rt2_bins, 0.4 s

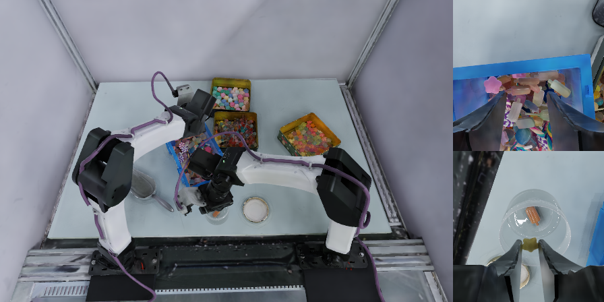R 144 34 82, -17 33 -93, 90 43 -2, 18. L 417 131 116, 69 27 -68, 33 -94 -3, 43. Camera -142 16 859, 53 -2 -85, -3 -100 1

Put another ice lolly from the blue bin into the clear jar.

0 128 128 114 129 129 128 255 134 132 110 130 132 131 127
